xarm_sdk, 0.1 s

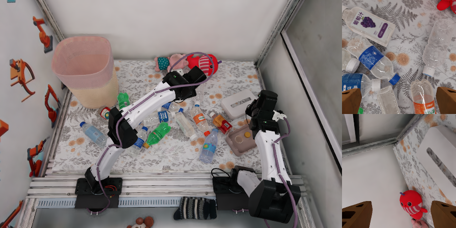R 321 -405 221, 78 -36 -51, -38 37 -85, 58. L 374 -59 203, 56 -1 -83, 23 -96 16, 74. Camera -167 4 958, 49 -2 -87, -1 -100 2
right.set_servo_cartesian([320.5, -405.4, 221.4, -120.9, 8.8, -120.2])
right.set_gripper_position(529)
left.set_servo_cartesian([374.1, -58.7, 202.8, 168.8, -32.0, 19.5])
left.set_gripper_position(678)

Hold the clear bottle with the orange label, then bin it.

right.set_servo_cartesian([324.9, -407.0, 233.4, -117.0, 10.3, -120.2])
right.set_gripper_position(540)
left.set_servo_cartesian([346.7, -120.6, 150.2, 162.8, -28.8, 27.0])
left.set_gripper_position(690)
